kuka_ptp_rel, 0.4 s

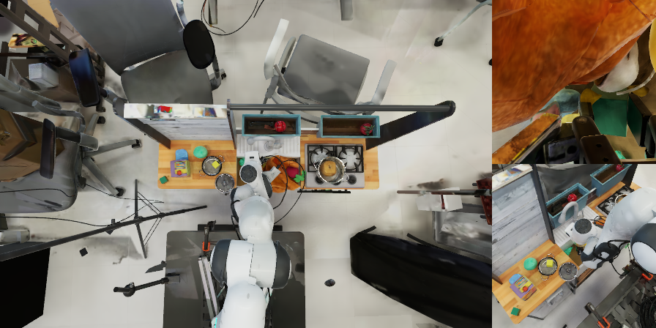R joints -6 76 -3 -85 -32 172 -27, 648 -72 42, 18 -14 -97, -76 60 -23, 32. Camera 528 -16 1308, 10 0 -99, 4 -100 0

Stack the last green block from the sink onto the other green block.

PTP_REL {A1 0.81, A2 -9.48, A3 -0.12, A4 -9.68, A5 -1.63, A6 0.39, A7 0.79}
GRIP(0.0)
